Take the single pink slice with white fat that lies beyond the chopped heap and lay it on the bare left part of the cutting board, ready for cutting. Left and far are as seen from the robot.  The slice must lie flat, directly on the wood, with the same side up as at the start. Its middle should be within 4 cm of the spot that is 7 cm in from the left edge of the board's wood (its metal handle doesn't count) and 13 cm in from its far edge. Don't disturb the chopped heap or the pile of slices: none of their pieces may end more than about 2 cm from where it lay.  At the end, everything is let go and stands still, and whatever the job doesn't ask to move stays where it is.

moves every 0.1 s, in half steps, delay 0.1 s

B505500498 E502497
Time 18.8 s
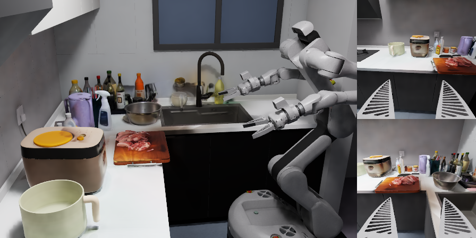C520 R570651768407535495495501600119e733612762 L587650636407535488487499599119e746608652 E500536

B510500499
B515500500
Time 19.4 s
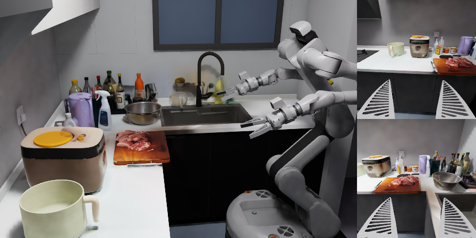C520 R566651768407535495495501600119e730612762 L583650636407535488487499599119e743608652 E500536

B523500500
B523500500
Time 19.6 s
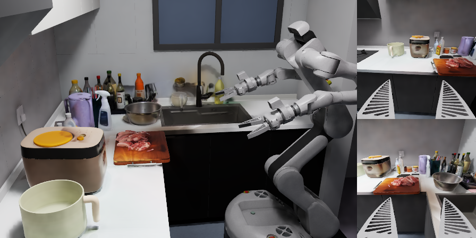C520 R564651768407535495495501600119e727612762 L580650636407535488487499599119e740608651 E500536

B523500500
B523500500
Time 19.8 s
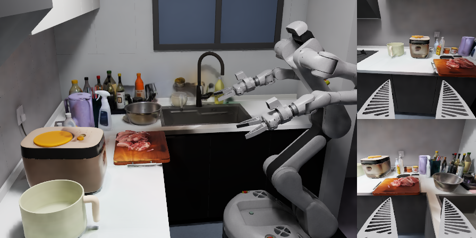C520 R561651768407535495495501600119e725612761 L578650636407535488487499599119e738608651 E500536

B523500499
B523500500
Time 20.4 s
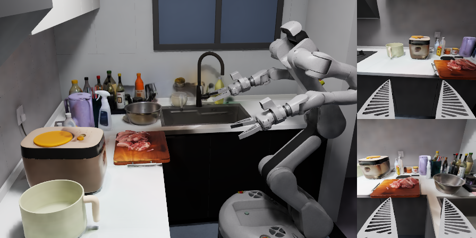C520 R554651767407535495495501600119e717612761 L570650635407535488487499599119e730608650 E500536

B523500500
B523500500
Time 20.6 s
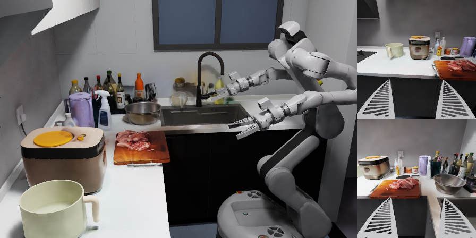C520 R551651767407535495495501600119e714612760 L567650635407535488487499599119e727608650 E500536

B523500500
B523500500
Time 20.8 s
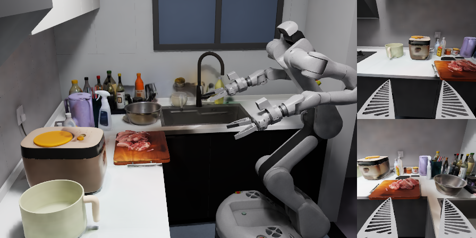C520 R549651767407535495495501600119e713612760 L566650635407535488487499599119e725608650 E500536

B523500500
B523500499
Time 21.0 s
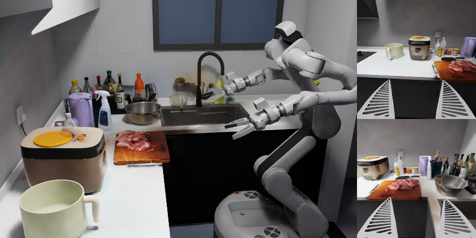C520 R546651766407535495495501600119e710612760 L563650634407535488487499599119e723608650 E500536

B523500500
B523500500
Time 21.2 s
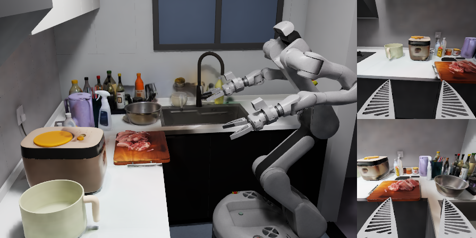C520 R543651766407535495495501600119e707612760 L560650634407535488487499599119e720608649 E500536

B522500500
B522500500
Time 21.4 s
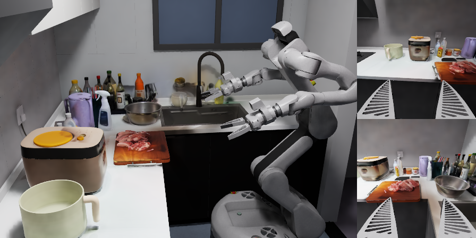C520 R541651766407535495495501600119e705612760 L558650634407535488487499599119e718608649 E500536

B522500500
B523500500
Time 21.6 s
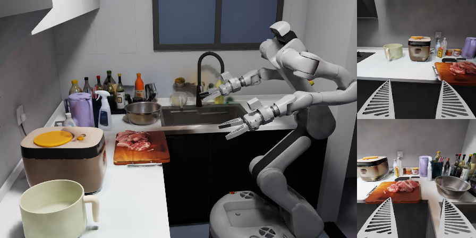C520 R539651766407535495495501600119e703612759 L556650634407535488487499599119e715608649 E500536

B523500500
B523500500
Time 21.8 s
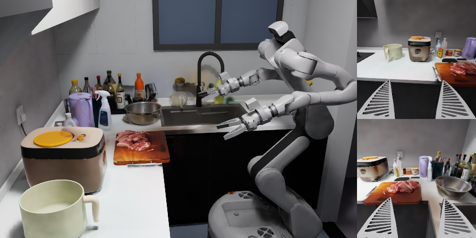C520 R536651765407535495495501600119e700612759 L553650633407535488487499599119e713608649 E500536

B523500500
B523500500
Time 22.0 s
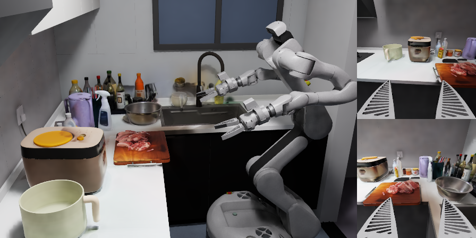C520 R534651765407535495495501600119e698612759 L551650633407535488487499599119e710608649 E500536

B523500500
B523500500
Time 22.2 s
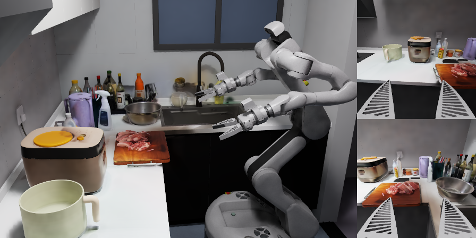C520 R531651765407535495495501600119e695612759 L548650633407535488487499599119e708608648 E500536

B523500500
B523500500
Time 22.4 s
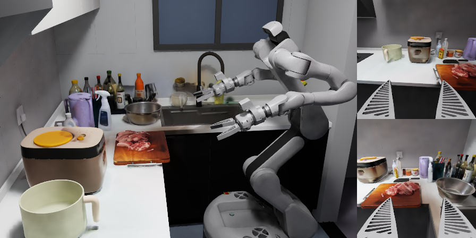C520 R529651765407535495495501600119e693612758 L546650633407535488487499599119e705608648 E500536

B522500500
B522500500
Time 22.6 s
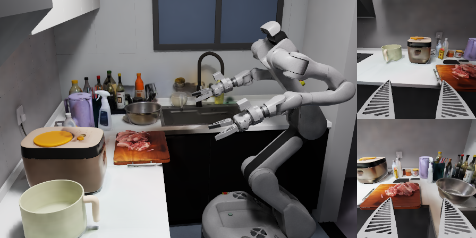C520 R526651765407535495495501600119e690612758 L543650632407535488487499599119e703608648 E500536

B522500500
B523500500
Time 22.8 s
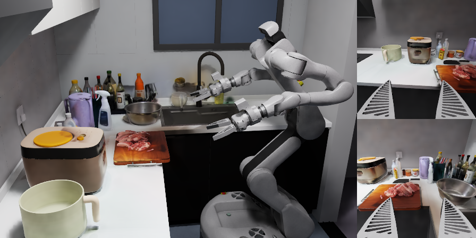C520 R524651764407535495495501600119e688612758 L541650632407535488487499599119e701608648 E500536

B523500500
B523500500
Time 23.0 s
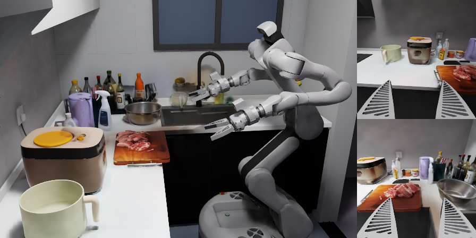C520 R521651764407535495495501600119e685612758 L538650632407535488487499599119e698608647 E500536

B523500500
B523500500
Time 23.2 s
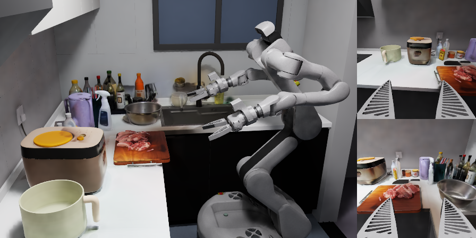C520 R519651764407535495495501600119e683612758 L536650632407535488487499599119e696608647 E500536

B523500500
B523500500
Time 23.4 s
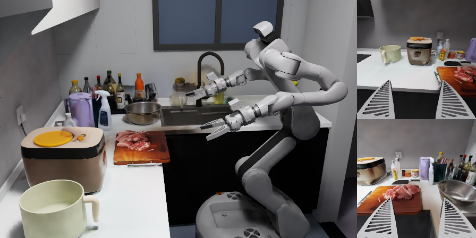C520 R517651764407535495495501600119e680612757 L533650632407535488487499599119e693608647 E500536

B523500500
B523500500
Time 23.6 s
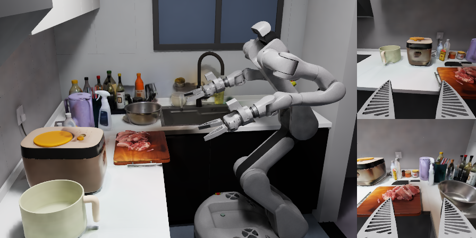C520 R514651763407535495495501600119e678612757 L531650631407535488487499599119e691608647 E500536

B523500500
B522500500
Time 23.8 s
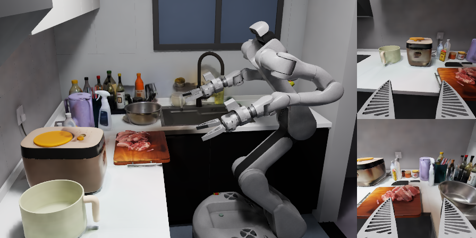C520 R512651763407535495495501600119e675612757 L528650631407535488487499599119e688608646 E500536

B522500500
B522500500
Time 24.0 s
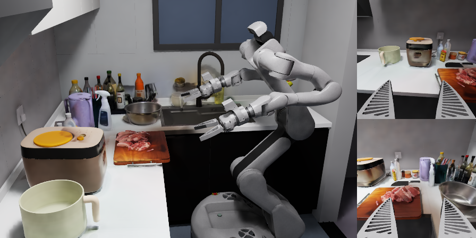C520 R509651763407535495495501600119e673612757 L526650631407535488487499599119e686608646 E500536

B523500500
B523500500
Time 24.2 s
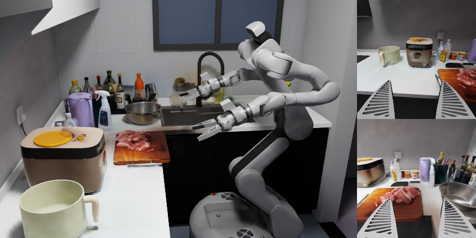C520 R507651763407535495495501600119e671612756 L524650631407535488487499599119e683608646 E500536

B523500499
B523500500
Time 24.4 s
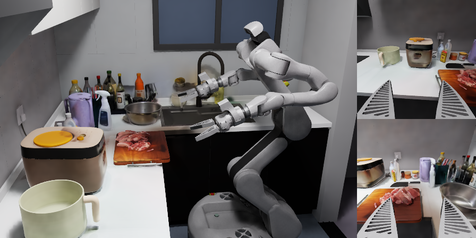C520 R504651762407535495495501600119e668612756 L521650630407535488487499599119e681608646 E500536

B523500500
B523500500
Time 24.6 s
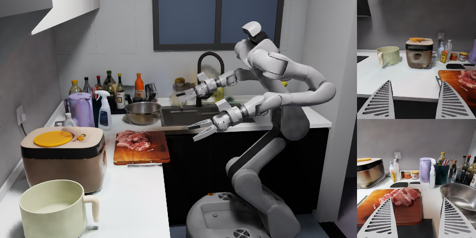C520 R502651762407535495495501600119e666612756 L518650630407535488487499599119e678608646 E500536

B523500500
B523500500
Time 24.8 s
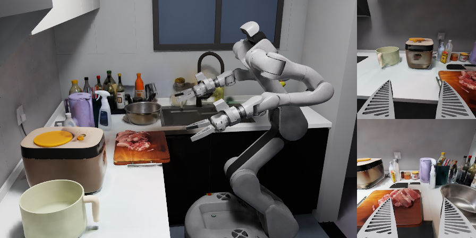C520 R499651762407535495495501600119e662612756 L515650630407535488487499599119e675608645 E500536

B523500500
B523500500
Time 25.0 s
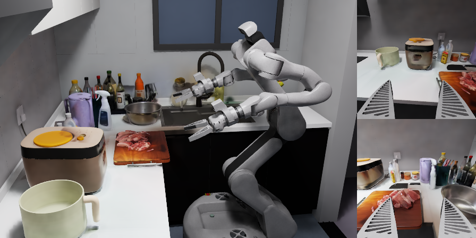C520 R497651762407535495495501600119e661612755 L513650630407535488487499599119e673608645 E500536

B523500500
B522500500
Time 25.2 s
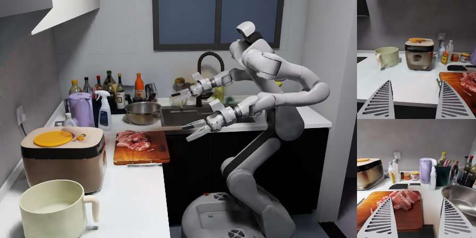C520 R494651762407535495495501600119e658612755 L511650629407535488487499599119e671608645 E500536

B522500500
B522500500
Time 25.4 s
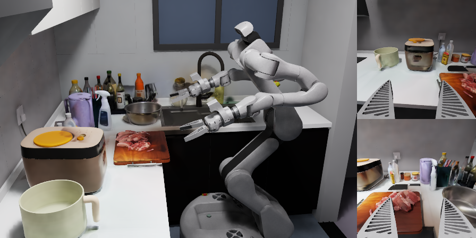C520 R492651761407535495495501600119e656612755 L509650629407535488487499599119e668608645 E500536

B523500500
B523500500
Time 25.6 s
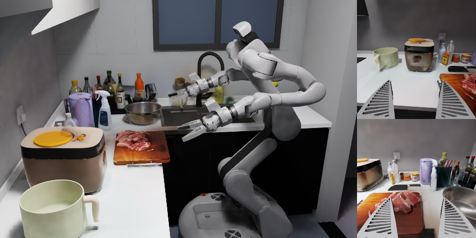C520 R489651761407535495495501600119e653612755 L506650629407535488487499599119e666608644 E500536

B523500500
B523500500
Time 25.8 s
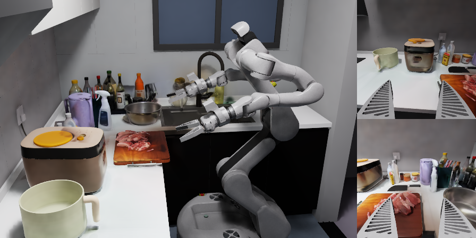C520 R487651761407535495495501600119e651612754 L504650629407535488487499599119e663608644 E500536

B523500500
B523500500
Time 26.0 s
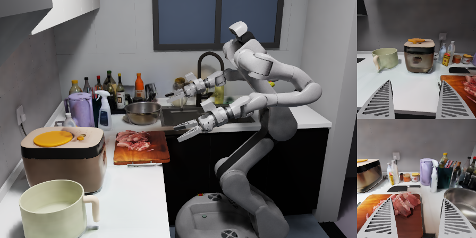C520 R484651761407535495495501600119e648612754 L501650628407535488487499599119e660608644 E500536

B523500500
B523500500
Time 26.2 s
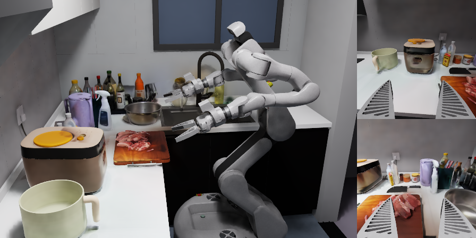C520 R482651760407535495495501600119e646612754 L499650628407535488487499599119e658608644 E500536

B523500500
B522500500
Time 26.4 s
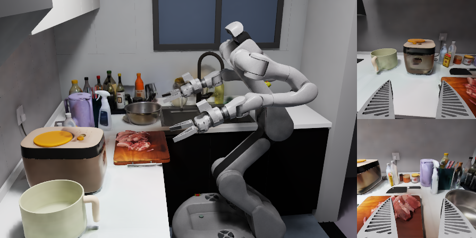C520 R479651760407535495495501600119e643612754 L496650628407535488487499599119e656608643 E500536

B522500500
B522500500
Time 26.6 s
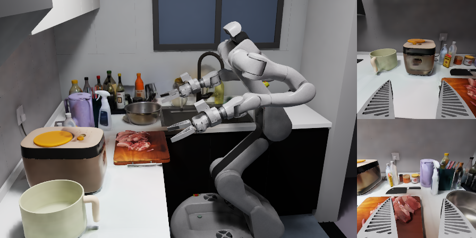C520 R477651760407535495495501600119e641612754 L494650628407535488487499599119e653608643 E500536

B518500500
B513500500
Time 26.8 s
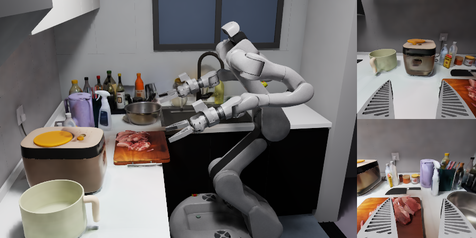C520 R475651760407535495495501600119e639612753 L491650628407535488487499599119e651608643 E500536

B508500500
hold
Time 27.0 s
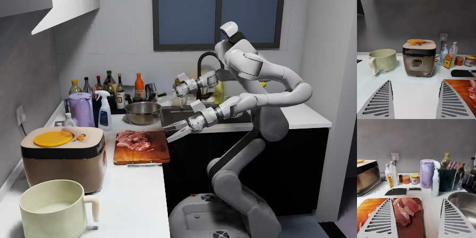C520 R473651760407535495495501600119e637612753 L490650627407535488487499599119e650608643 E500536

hold
hold
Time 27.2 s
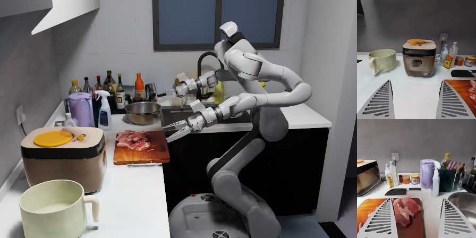C520 R473651759407535495495501600119e637612753 L489650627407535488487499599119e649608642 E500536

hold
L486512519501512490495
L471522535502524480495
L457520550502530478492
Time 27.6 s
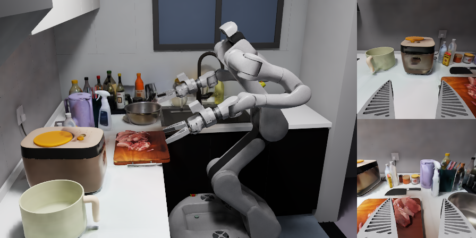C520 R473651759407535495495501600119e636612753 L488653629409540493492499600115e646613639 E500536

L453516554500532480495
L449514556498532480491
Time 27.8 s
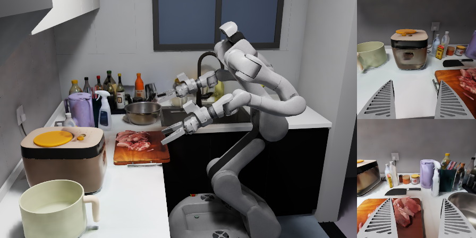C520 R473651759407535495495501600119e636612753 L485656633413549503502498600110e638624631 E500536

L447514555496530478494
L447512553494528479491
